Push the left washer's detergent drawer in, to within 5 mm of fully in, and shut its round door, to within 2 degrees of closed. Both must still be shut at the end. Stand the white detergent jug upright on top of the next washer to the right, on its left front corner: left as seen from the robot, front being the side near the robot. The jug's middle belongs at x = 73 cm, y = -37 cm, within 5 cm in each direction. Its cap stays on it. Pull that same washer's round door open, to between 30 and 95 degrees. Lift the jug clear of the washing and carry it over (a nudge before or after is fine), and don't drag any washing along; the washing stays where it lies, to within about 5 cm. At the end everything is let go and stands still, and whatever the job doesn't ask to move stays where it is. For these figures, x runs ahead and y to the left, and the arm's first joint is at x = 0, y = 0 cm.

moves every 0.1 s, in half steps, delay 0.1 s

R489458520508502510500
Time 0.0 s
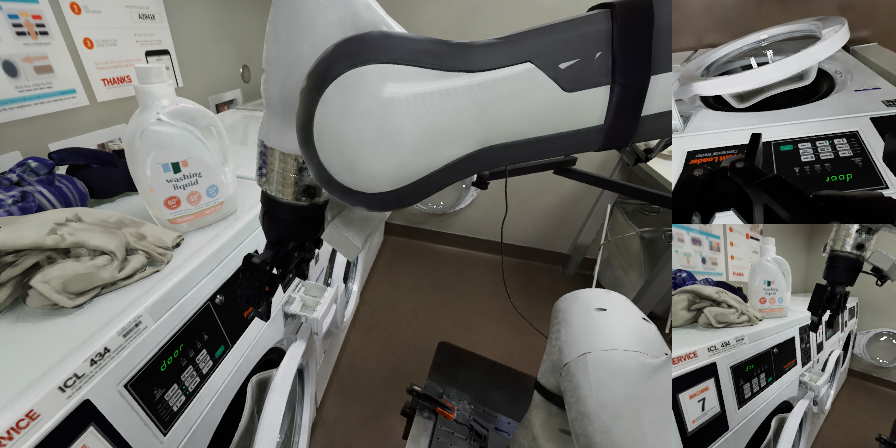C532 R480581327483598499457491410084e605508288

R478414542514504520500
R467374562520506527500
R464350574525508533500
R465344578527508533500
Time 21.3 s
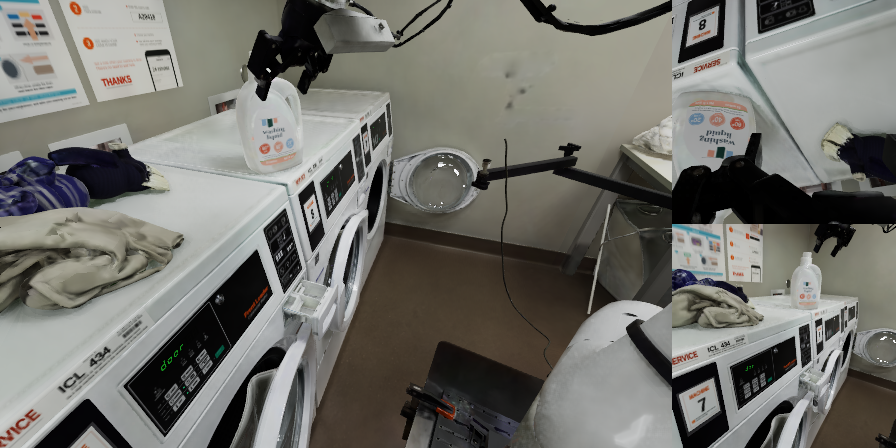C532 R474529395459585534434499425084e583503290

R513552437498496491500
R514560442498494489500
R513570446498492489500
R513582444499490487500
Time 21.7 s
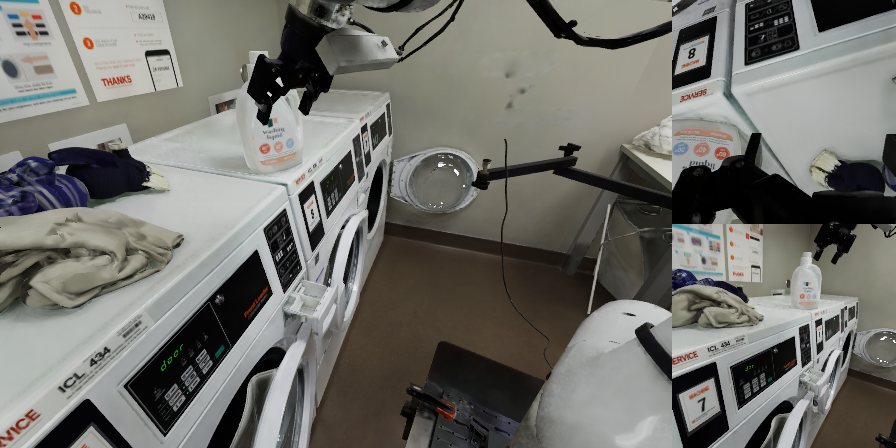C532 R475537386463588530436499423084e586504286

R511570455500492490500
R510572457502490490500
R510574457502488492500
R509584455502484490500
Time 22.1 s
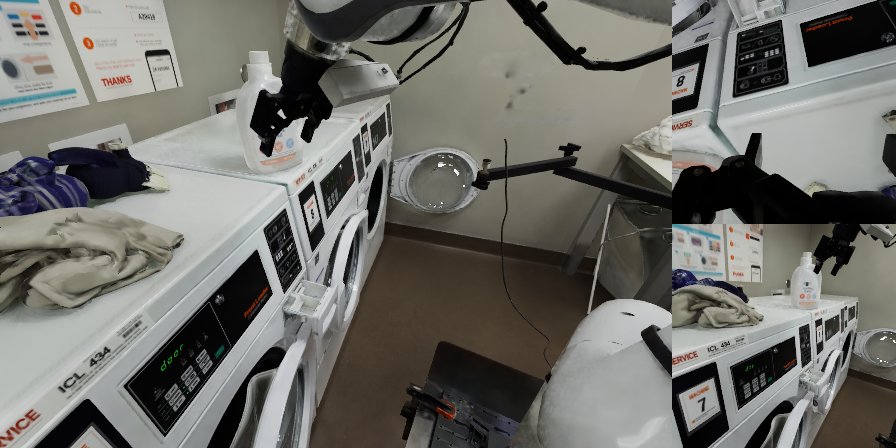C532 R477549378467591525439500421084e589505284

R504568464504486493500
R504570466505484495500
R502572466505484495500
R503582462503482495500
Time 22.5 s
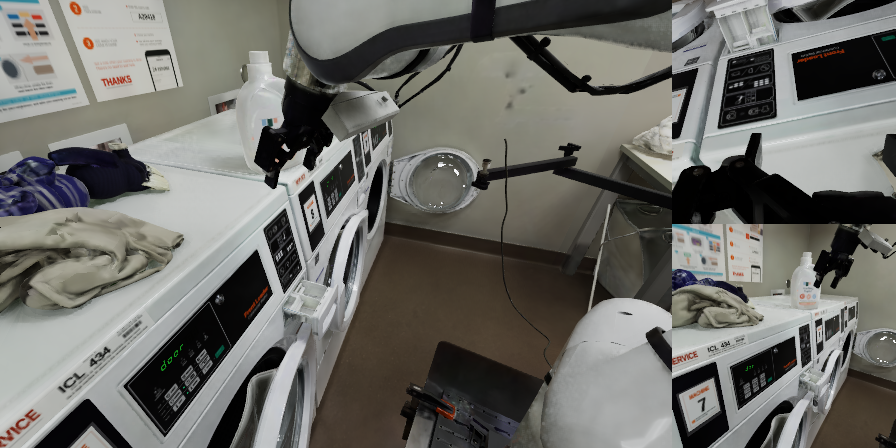C532 R478558372471593521442500418084e591505283

R499568469505484497500
R500570467505484497500
R500572465505484497500
R500582459503482495500
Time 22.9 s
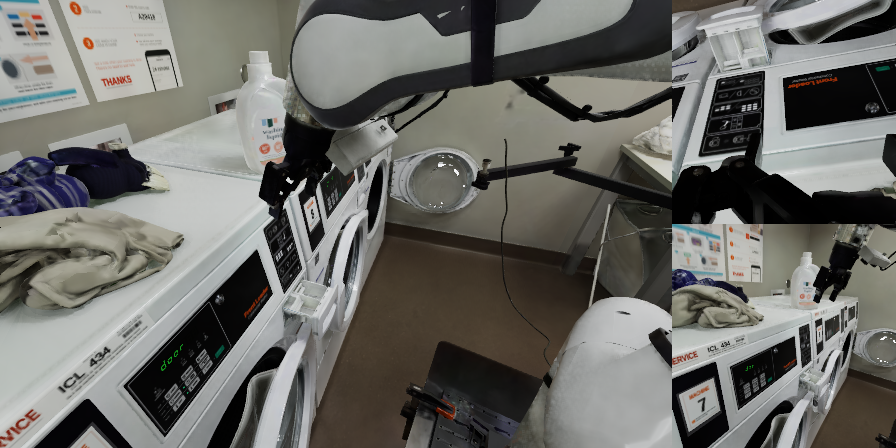C532 R480570366475595517448502415084e592506282

R498566467503484497500
R498568465503484497500
R498572465503484497500
R500582459503482497500
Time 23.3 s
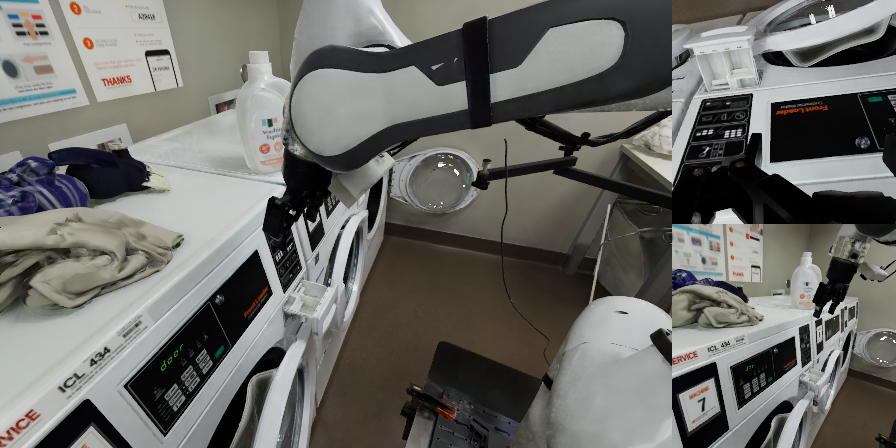C532 R481581360479597514452503412084e593506282

R497568468502484499500
R498570467502484499500
R496574464500482498500
R495584460500482498500
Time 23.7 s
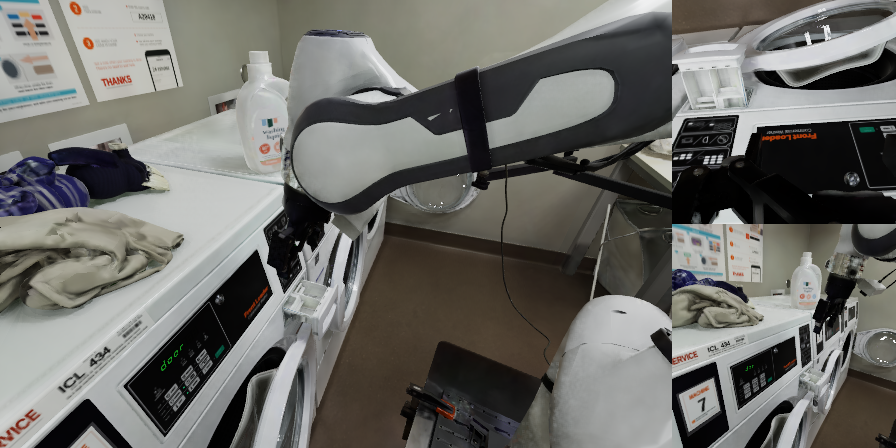C532 R482591355483598512457503410084e593506283

R491572467500484498500
R491574467499484498500
R490578465499484498500
R491588459497482497500
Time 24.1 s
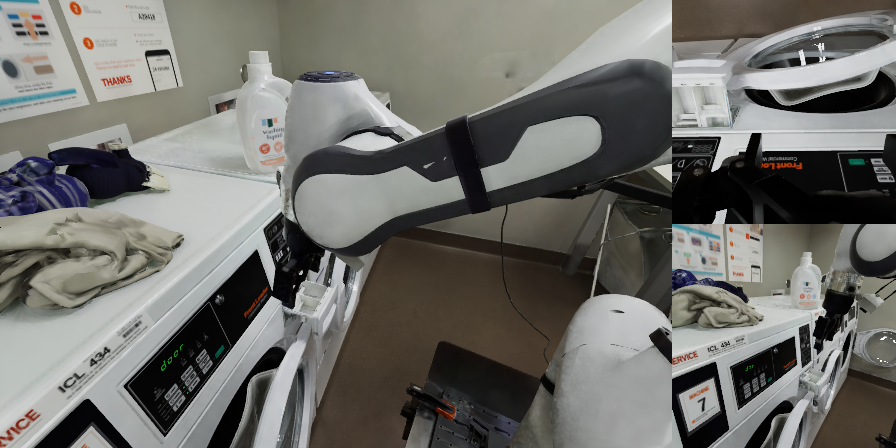C532 R484601349487599509463504407084e592505284

R490574465498484500500
R490576463498484500500
R489578460496484499500
R490588456497484497500
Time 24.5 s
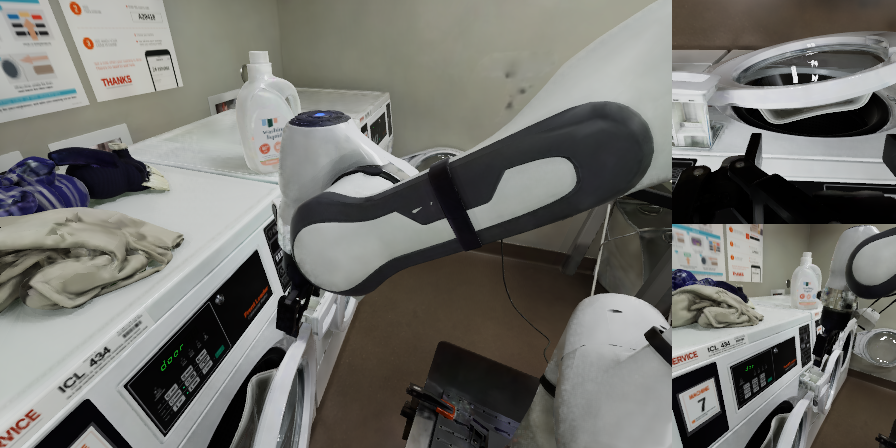C532 R484611344490599507468504405084e589504286

R490574465496486499500
R490576463496486499500
R491580461494484499500
R490588454495484497500
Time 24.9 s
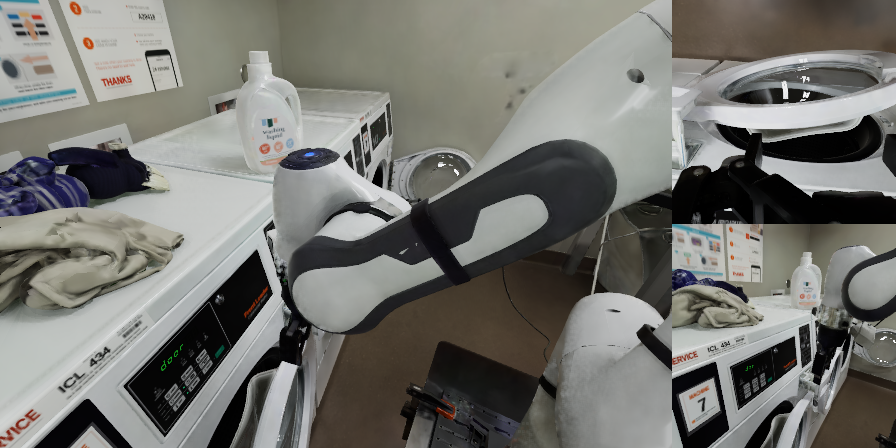C532 R485621339495600505473503404084e585503289

R491574461496486499500
R490578463496486499500
R490584465496486501500
R492594463496486499500
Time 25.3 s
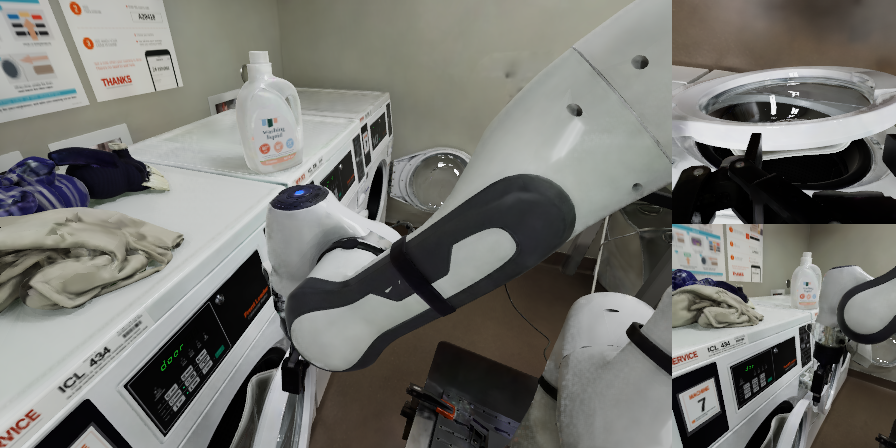C532 R486632333499600503478502402084e579503293

R490576471496488501500
R491582477498490501500
R490586483497492503500
R489598485499492504500
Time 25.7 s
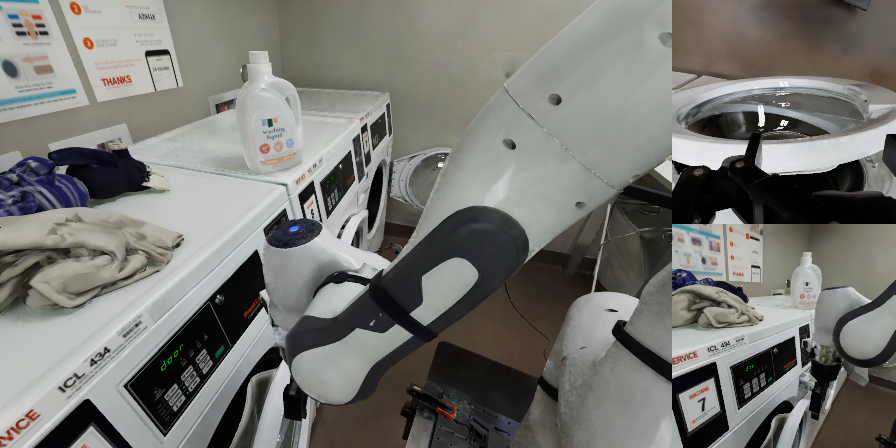C532 R486642329501600500482501402084e571503298

R490608489499492504500
R491612494501494504500
R491610496
R482608500502500507500
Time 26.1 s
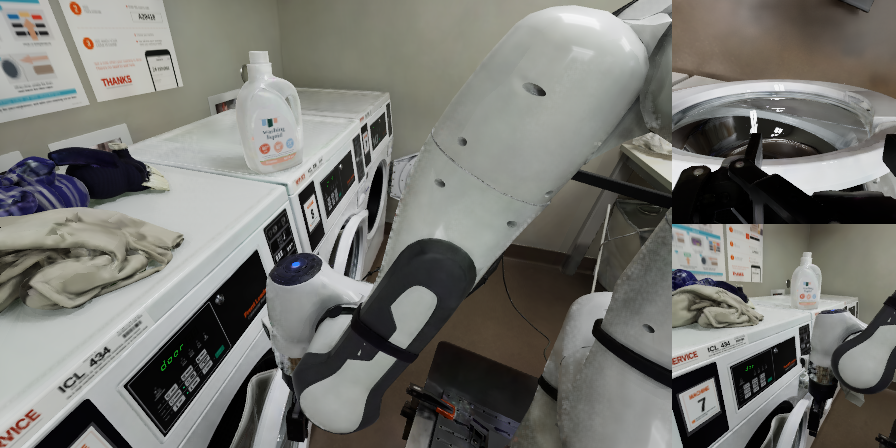C532 R486656327501600500485500401084e559505305

R470608503502502511500
R464596504500504510500
R437578504500508516500
R413560504501512521500
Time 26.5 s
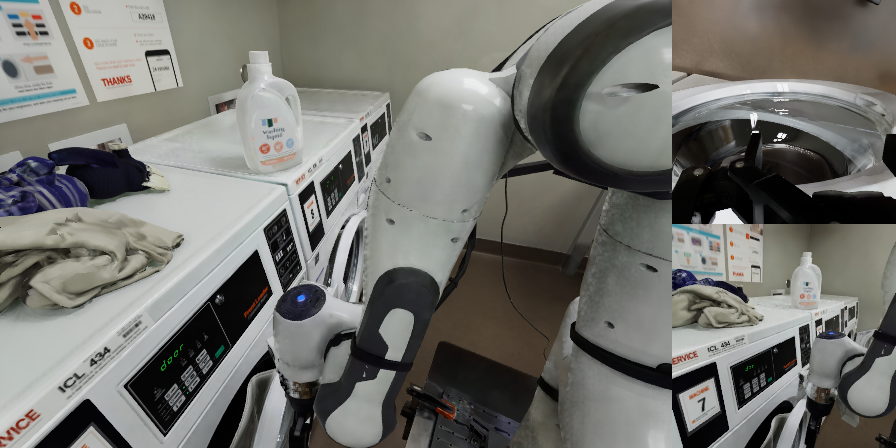C532 R484670328498600502483501401084e545510314

R419540503501510521500
R411524503503510521500
R404512508504512526500
R421506506503510521500
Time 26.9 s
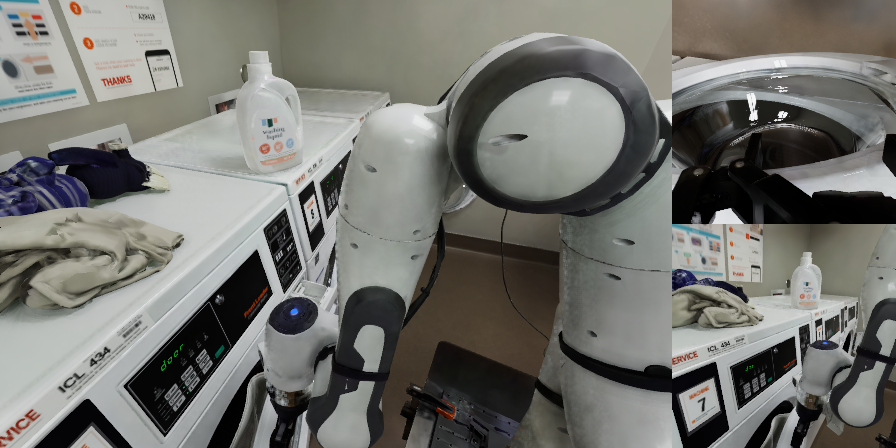C532 R474675329490599503477500403084e536515317

R421506506503510521500
R414504508503510521500
R420502510503510521500
R423502510502508519500
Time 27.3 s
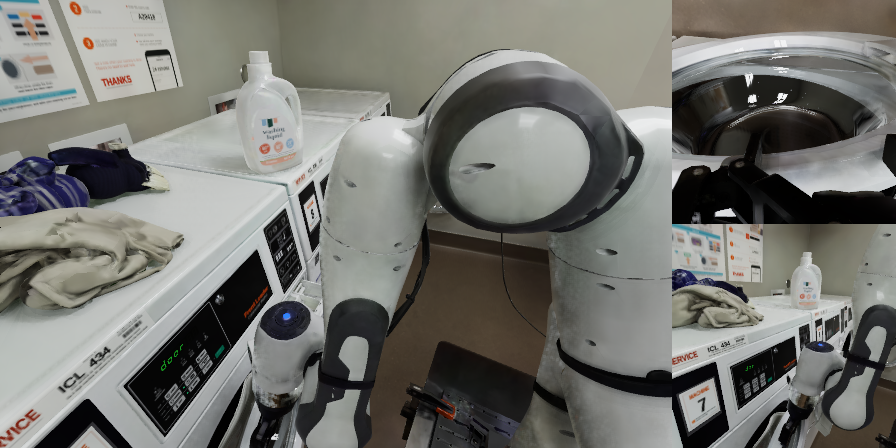C532 R465675330483598505471500404084e531518315

R432502510502508517500
R442502511501508515500
R453504507501506513500
R459504507499506512500
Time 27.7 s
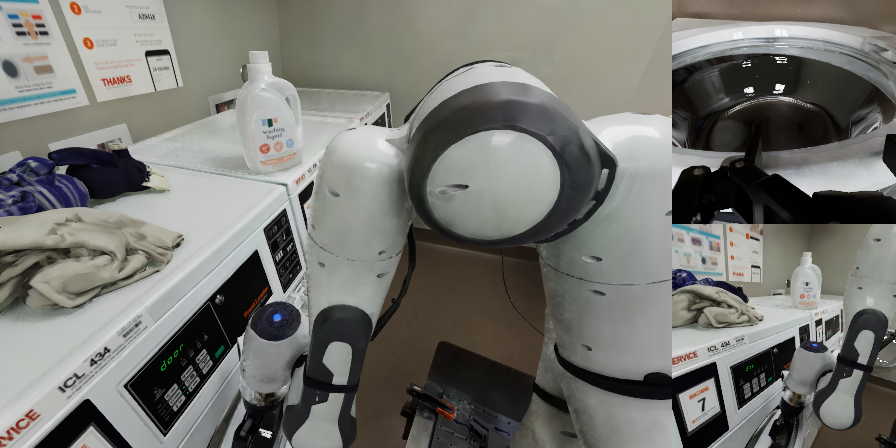C532 R457675332478597507468499405084e528520315

R464504506500504510500
R464502506500504510500
R464502506500504510500
R464502506500504510500
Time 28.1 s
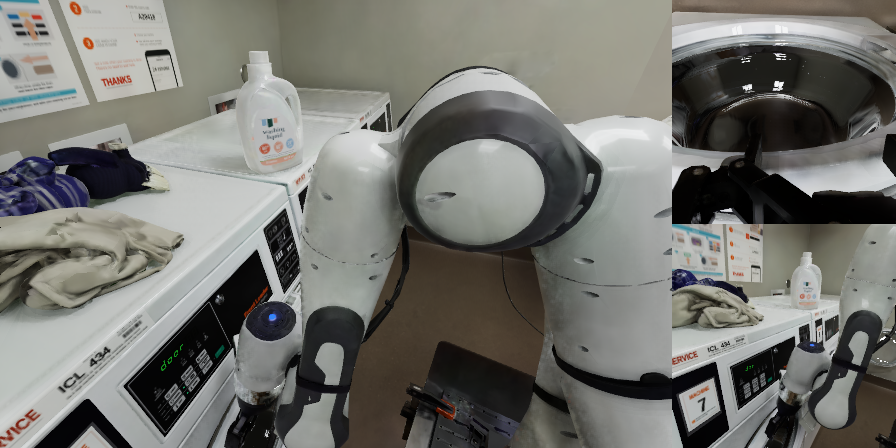C532 R454675333477597507466499406084e526521315

R464500506500504510500
R468500503500504510500
R475502500500504510500
R475500500500502510500
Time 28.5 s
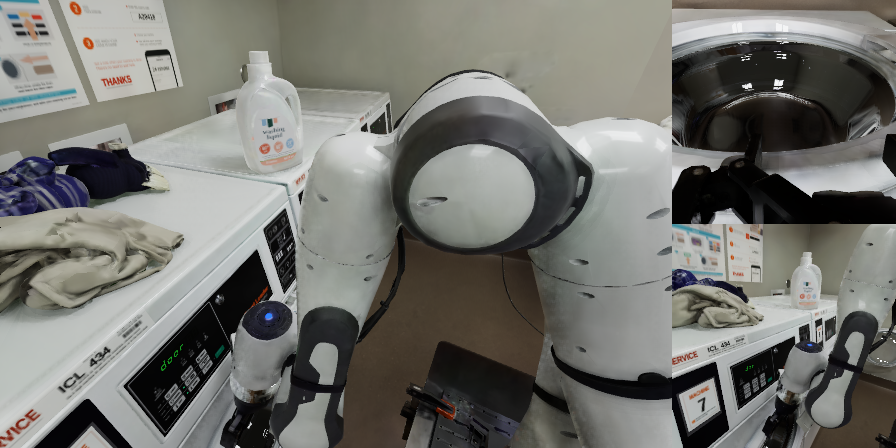C532 R452675334476597507465498406084e526522316

R478500499500502510500
R478498499500500508500
R478498499500500508500
R478498499500500508500
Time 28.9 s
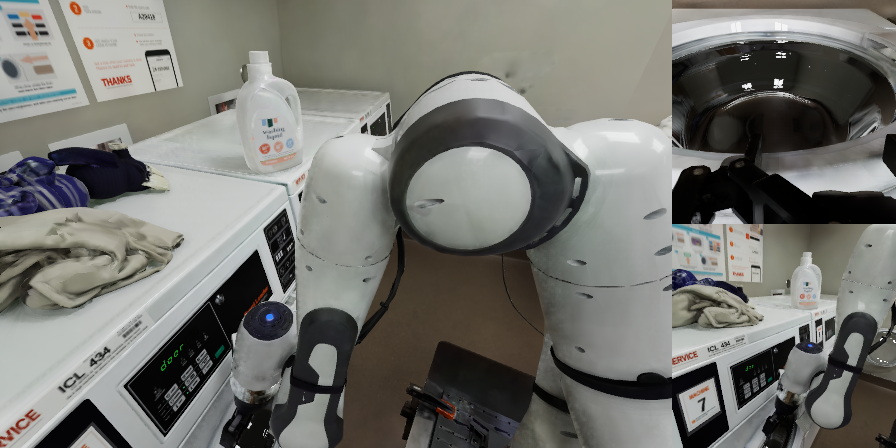C532 R452676334475597507464498407085e525522316

R480496499502498509500
R480496499502498507500
R505490514
R532484528503498503500
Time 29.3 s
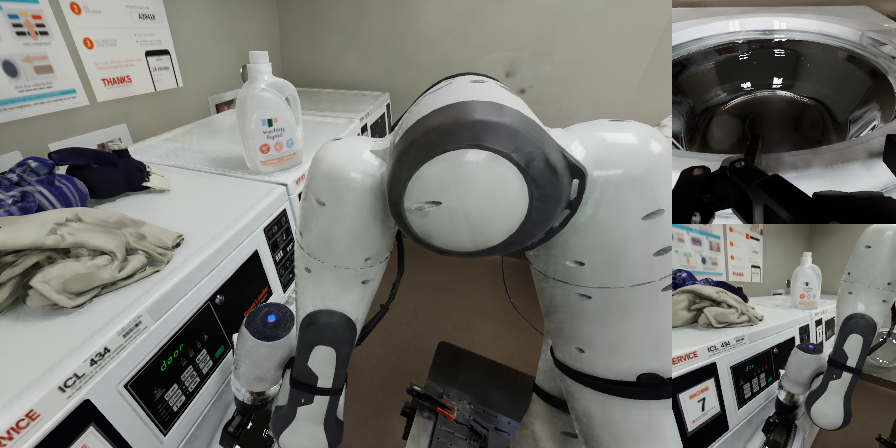C532 R452676334474596507463497407085e525523316

R558478543504498499500
R558478541
R578474543503496495500
R591472540503494495500
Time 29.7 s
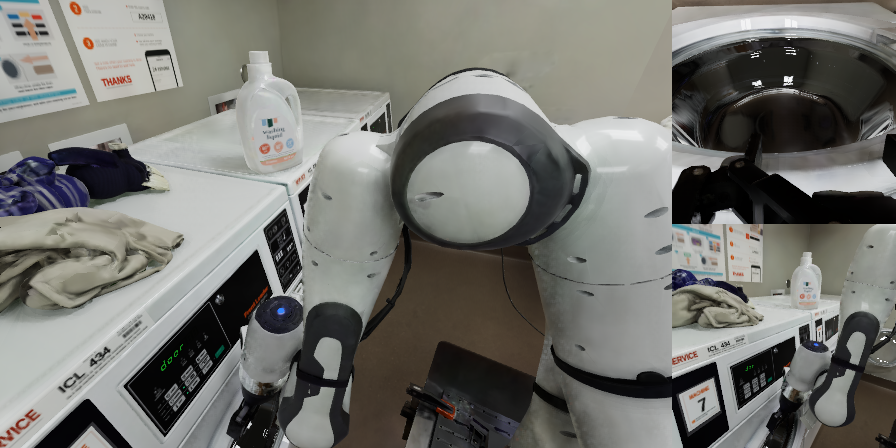C532 R455674339474596509462498408084e527521317

R604468539504494493500
R587470525501492494500
R589468523501492494500
R593466524502492492500
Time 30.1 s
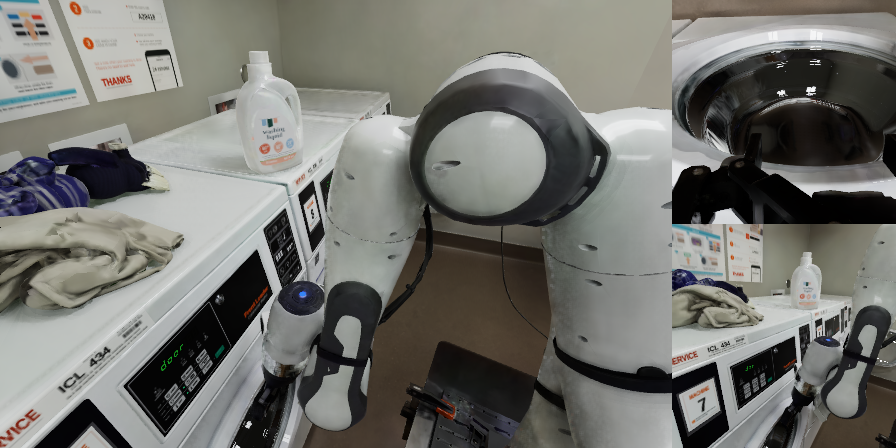C532 R465672346476597510461500408084e532518320

R604466529502492492500
R586470519502492492500
R590470519502494492500
R594470520502494490500
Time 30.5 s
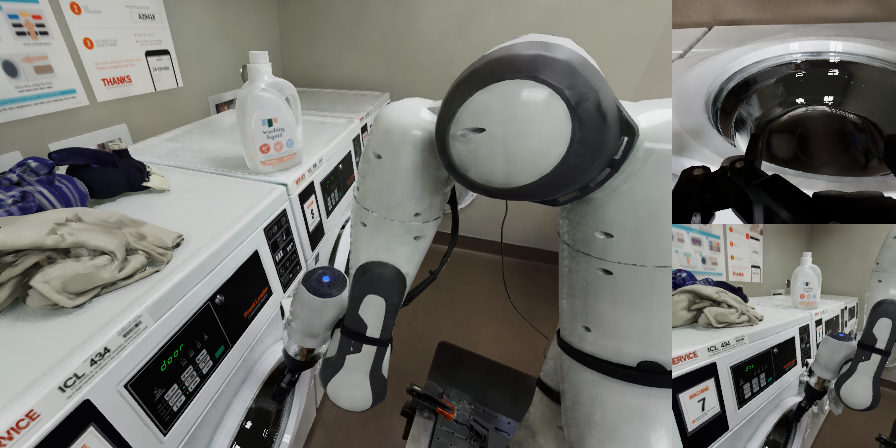C532 R474670352477597511461502408084e539515322

R603470525503492488500
R588474517502492490500
R583472530502492490500
R581474540502492490500
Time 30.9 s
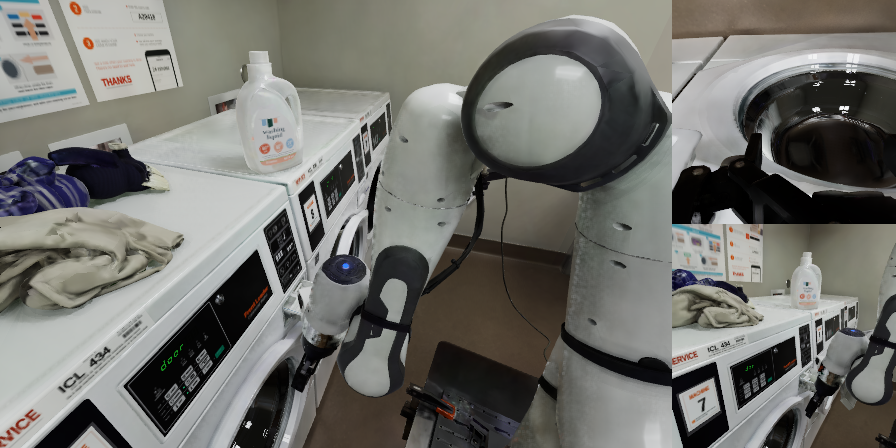C532 R485667358479597513461504408084e546512323

R584474553503492488500
R571480540502494490500
R561482545504494491500
R552484549504492491500
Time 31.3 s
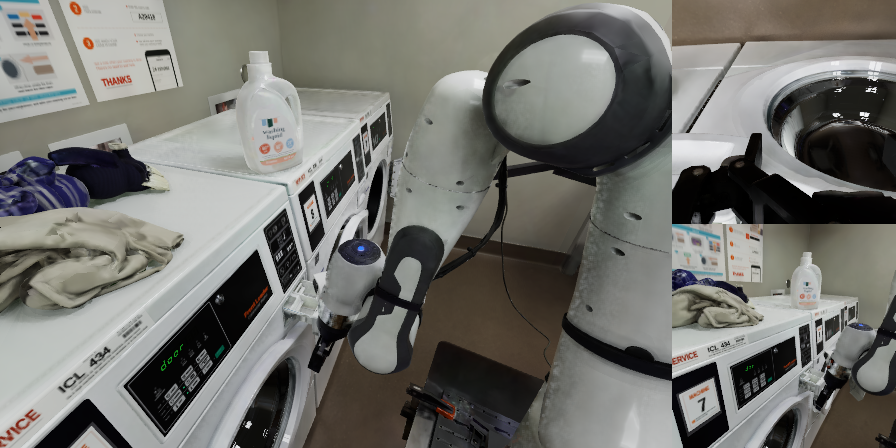C532 R492665367481597514461506408084e552510325

R551486562504492491500
R542488549504492493500
R539488559504492493500
R538490563504492493500
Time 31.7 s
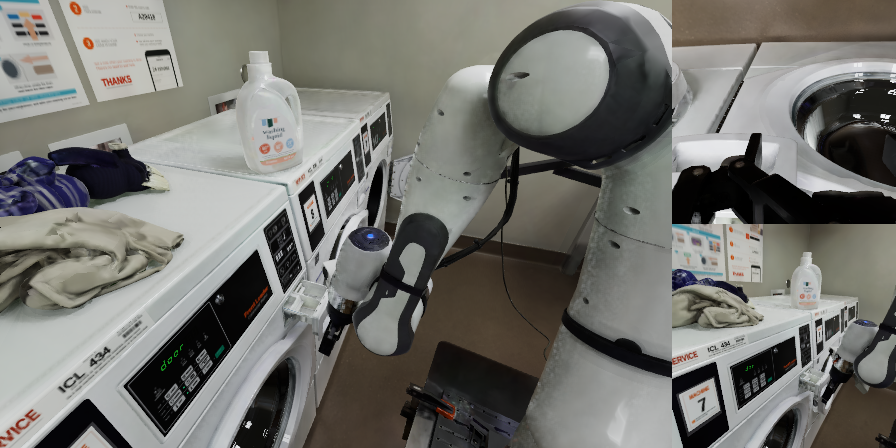C532 R497663376482597516461508408084e555510327

R540490575504494491500
R534494557502494492500
R519498560502494492500
R505502565503492495500
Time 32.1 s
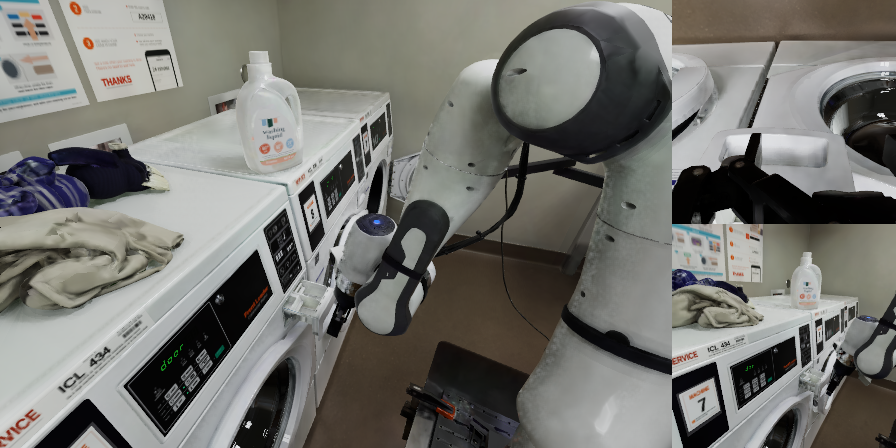C532 R501661388483597520462512408084e558511330

R499504566503492495500
R475508560505492497500
R454510553504494499500
R457512535502492499500
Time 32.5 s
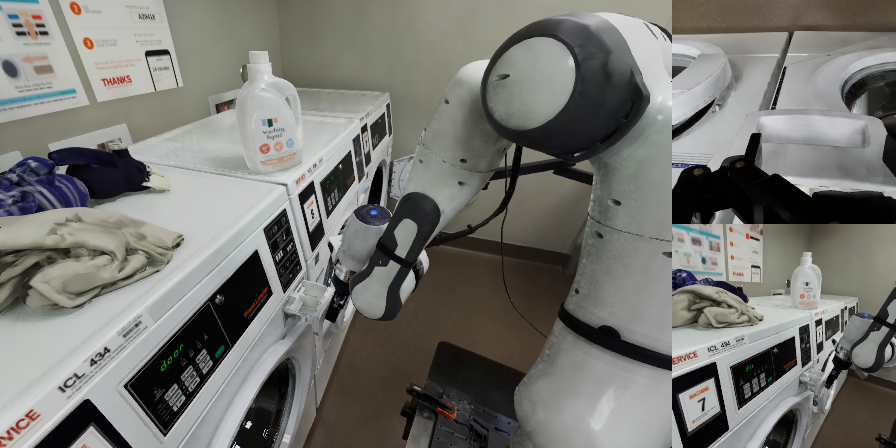C532 R498659397482596522462514409084e557512333

R442512529504492501500
R431512529505494503500
R441508523505496503500
R432508527505496505500
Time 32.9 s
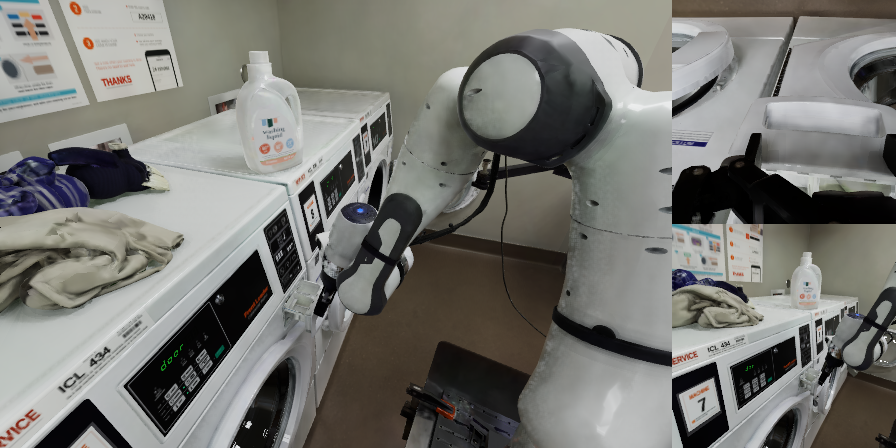C532 R490660402480595524464515408084e553515336

R430506526507496506500
R436506528506498508500
R439506524505498505500
R447508522503498505500
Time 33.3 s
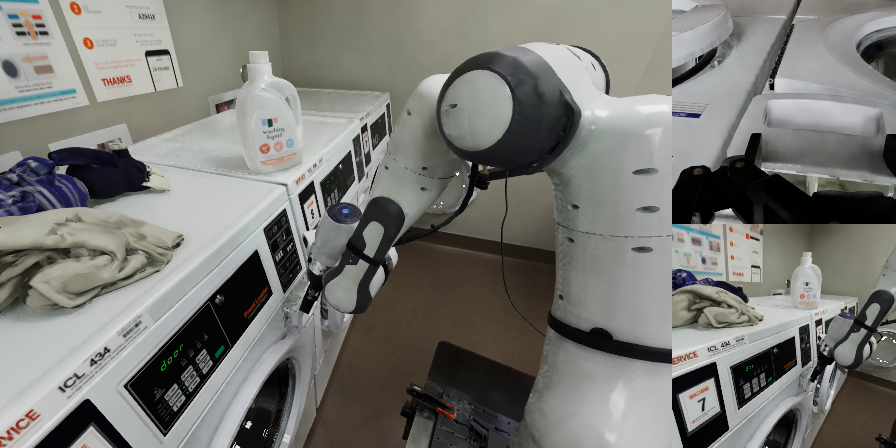C532 R481660405477594526464517408084e549518338

R454506520
R461506517
R472506512
R476504507501500502500
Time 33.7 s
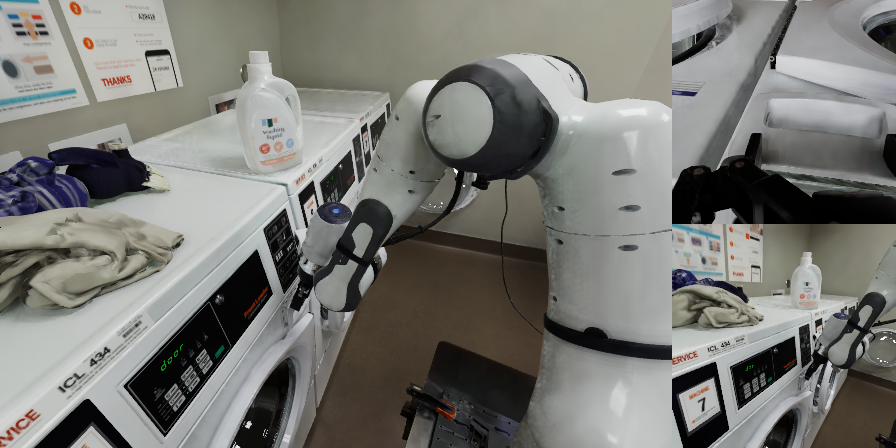C532 R475661408475593527465517408084e546520340

R478504505
R478504505
R476502507
R476502507
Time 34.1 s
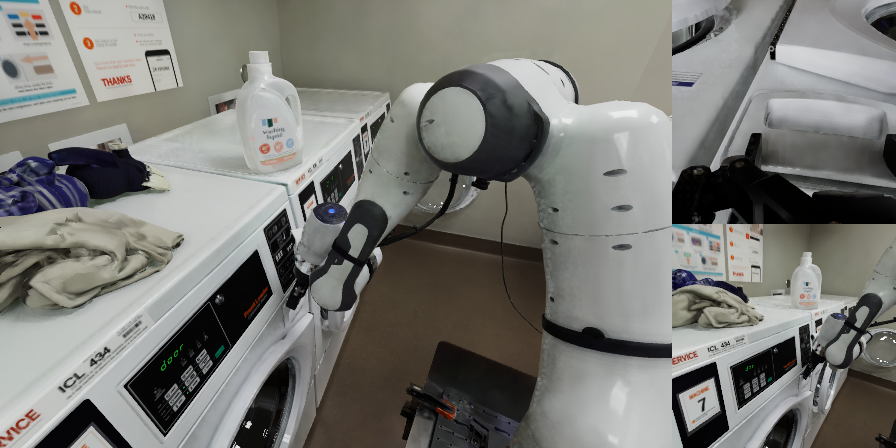C532 R472661409474593527465517408084e545521341

R483504504
R483502504
R483500504
R483500504
R483498504
R483498504
R483498504
R483498504
R483498504
R511496513
R540494520
R565492528
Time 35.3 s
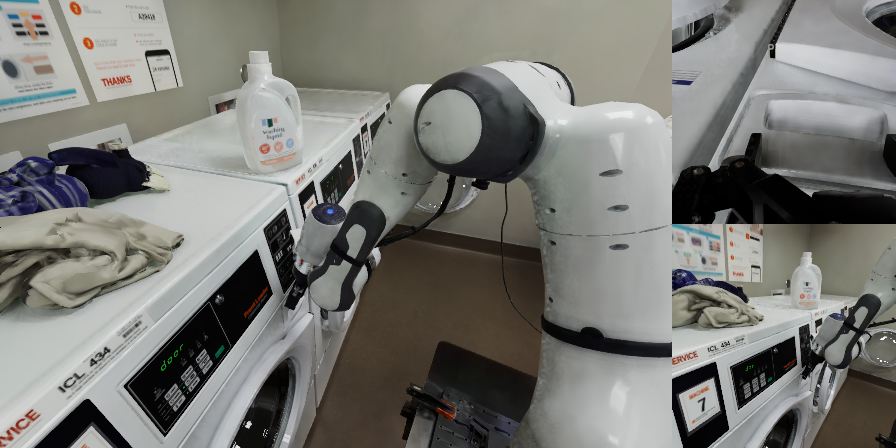C532 R472661410474593527464517408084e545522342

R578498535499512506500
R580504534497522512500
R567512528496530516500
R550518522493536519500
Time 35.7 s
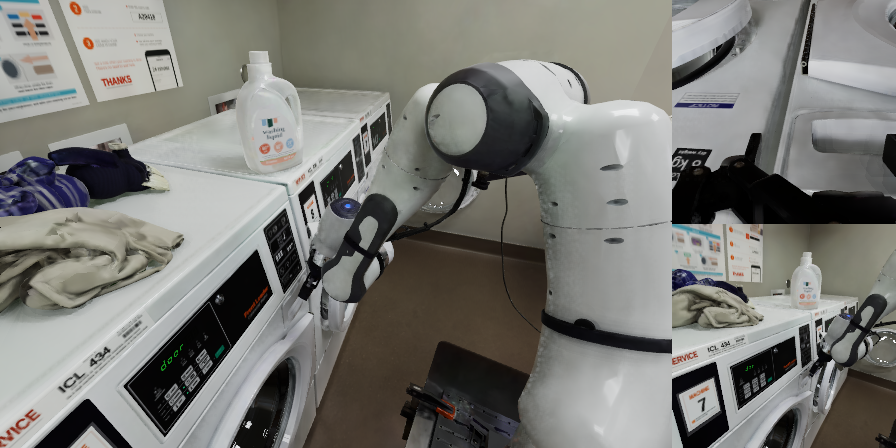C532 R482661418474592530456516412084e549522345

R535524519493538521500
R528526521492540523500
R527528523492542523500
R528528527492544523500
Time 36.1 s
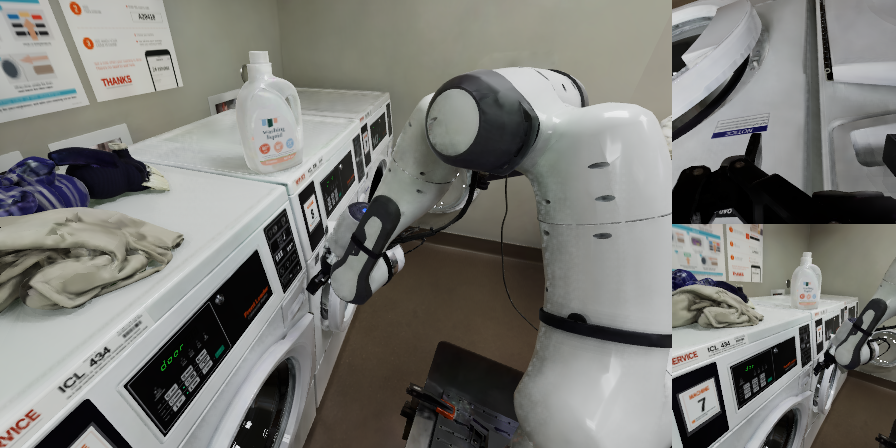C532 R488664424470589533436507424084e551525350

R528528529495544521500
R525526533495544521500
R524526537495544521500
R525526541495544521500
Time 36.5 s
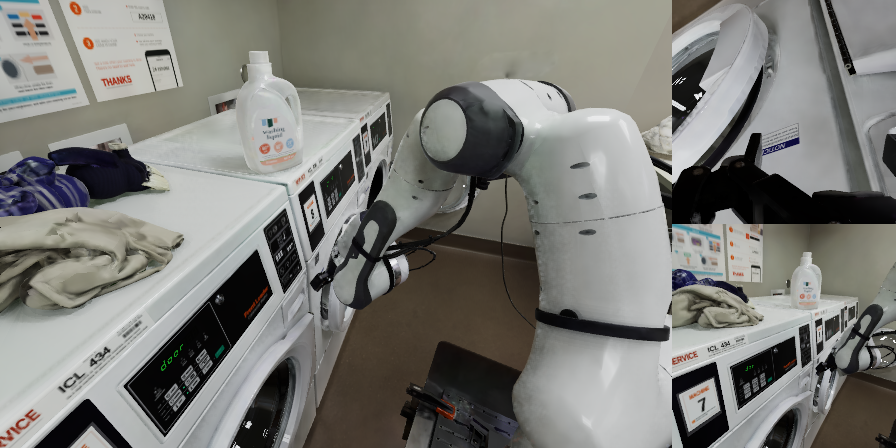C532 R492667428469587538421499438084e551528353

R527526543495544521500
R525528541494544523500
R523528541494544523500
R523528541494544523500
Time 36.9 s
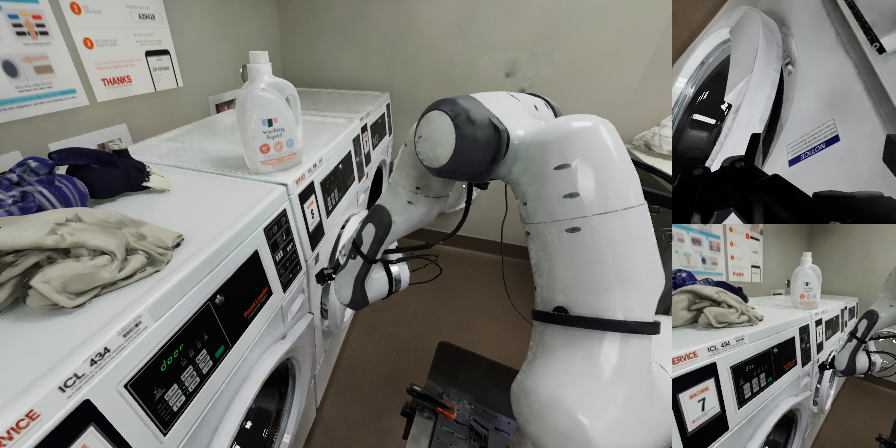C532 R497670435470585543410489458084e551532358

R523528542494544523500
R521526542494542523500
R521526542496542524500
R521526542496544524500
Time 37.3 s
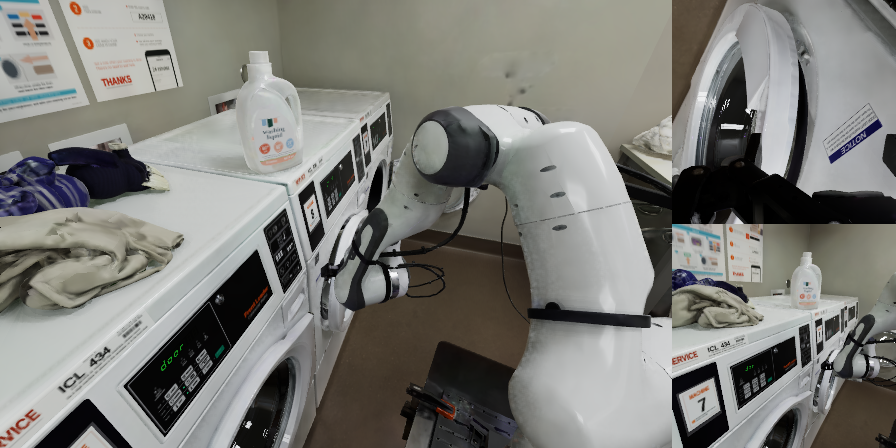C532 R501674441471583547405478479084e552537362

R523528542497544522500
R520528544495544521500
R509536549496534518500
R500540551497524514500
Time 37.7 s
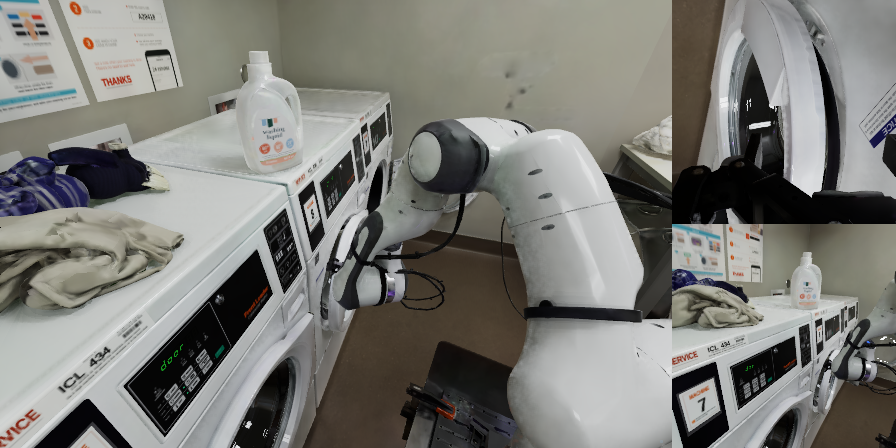C532 R505678447474581552405468501084e552543366

R494540550499516512500
R495534540498512508500
R492530533499508506500
R489526528
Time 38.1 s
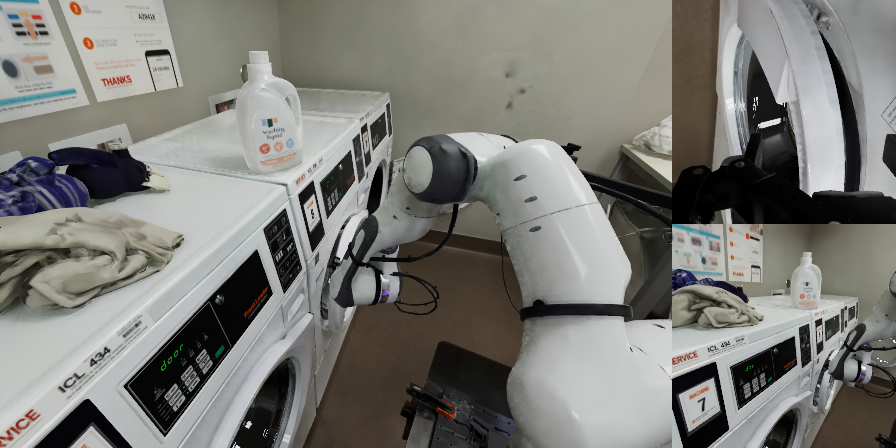C532 R505682454474580554407464509084e551549369

R488522524
R490522518
R492520517
R492520515
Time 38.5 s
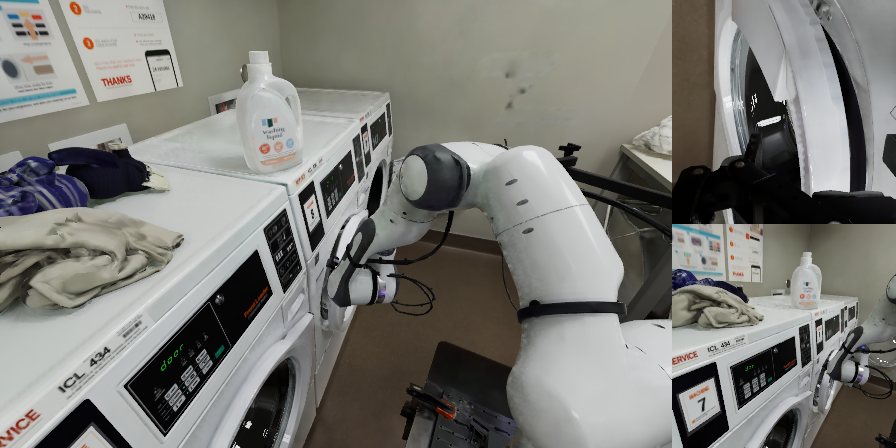C532 R504685458474579555408463510084e551553371

R493520513
R493520513
R494516507
R495512503
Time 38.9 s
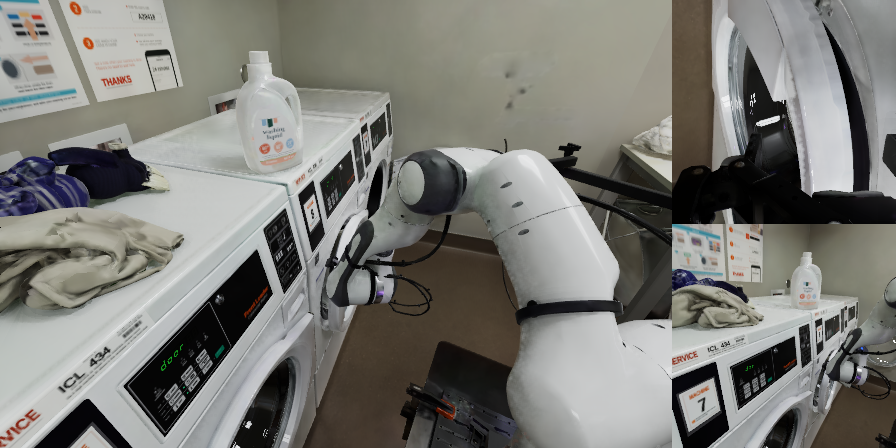C532 R504687460474579556408462511084e551556372

R498510500
R499508498
R499508496
R499504498
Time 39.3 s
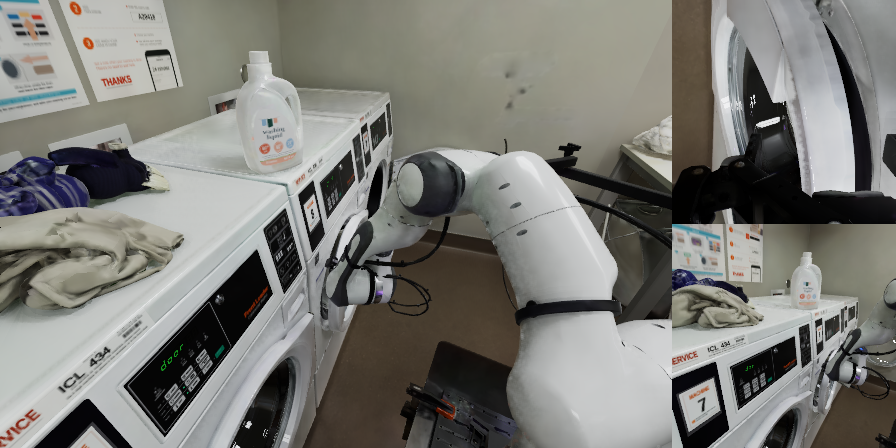C532 R503688461474579555408462511084e550557372

hold
hold
hold
hold
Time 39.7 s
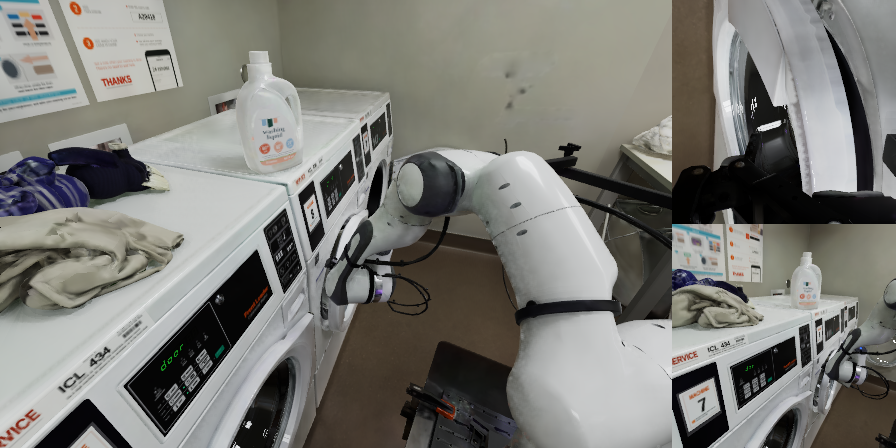C532 R503688460474580554408462511084e550557372

hold
R502510511
R505524522
R506534534
R510544544
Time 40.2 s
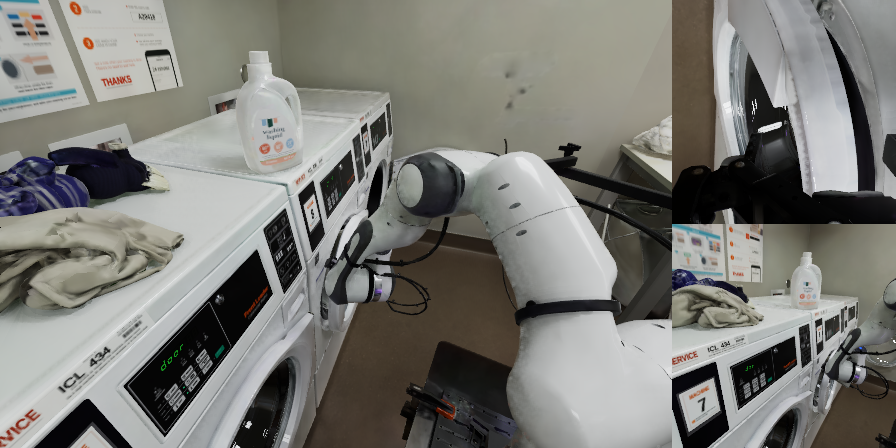C532 R503689461474581553408463512084e551558372

R522548544503498497500
R532548545501496494500
R551536529500494490500
R568524516499492485500
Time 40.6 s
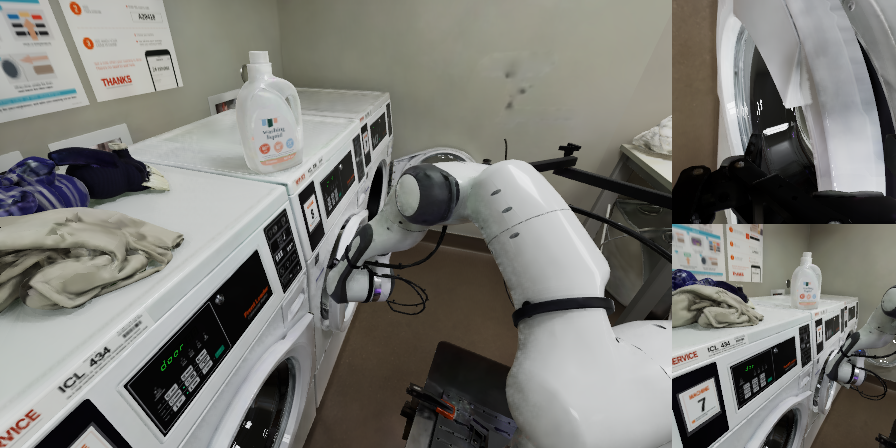C532 R506695466475581553407464512085e551563374

R592514503496490481500
R604508494495490476500
R591502489495490478500
R593492479495490476500
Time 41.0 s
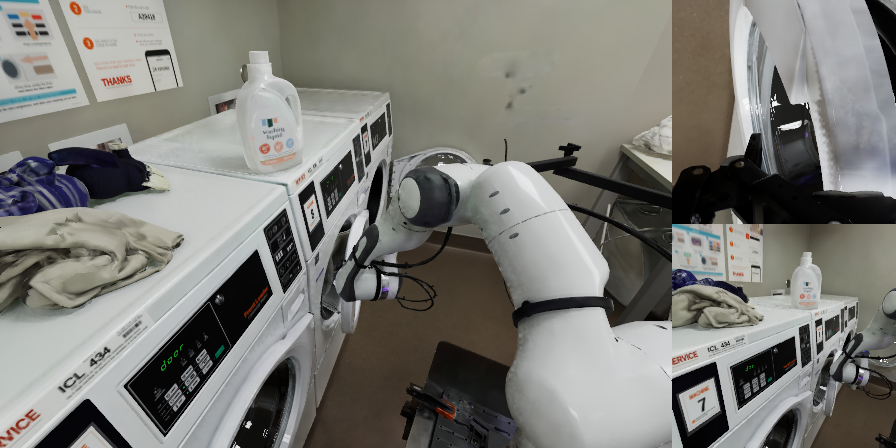C532 R515698468481583552405472510085e553564375

R500500500500500500500
R500500500500500500500
R491502502
R498502501
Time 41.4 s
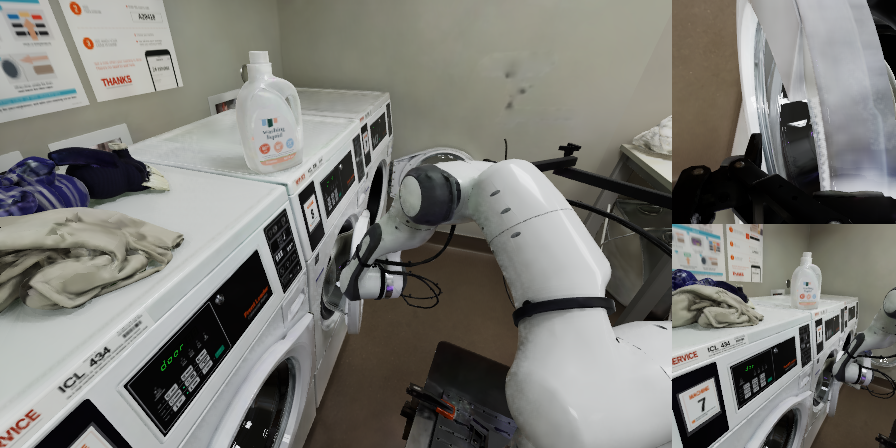C532 R518697468482584551404474509084e553563375

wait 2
R509502498500500500500
R518502494499500498500
R527500490497500495500
R534498486498498493500
R541496483496496491500
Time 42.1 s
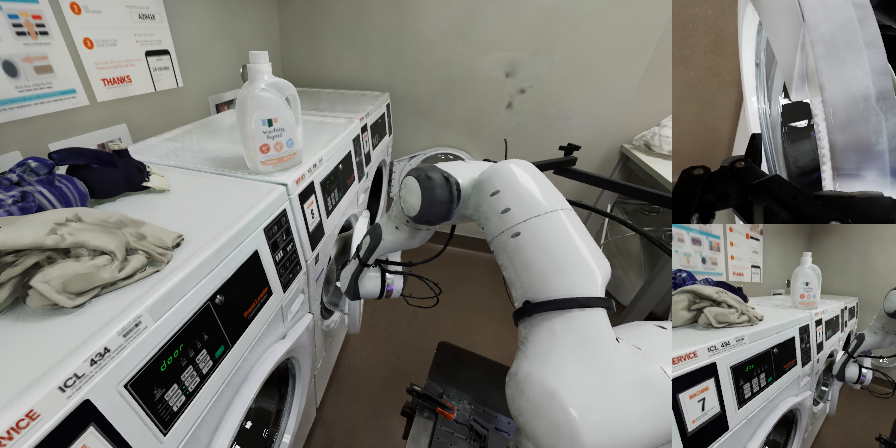C532 R519697468482584551404475509085e553562375

R552494480496496489500
R565492477495494485500
R573490476494494482500
R588488476495492478500
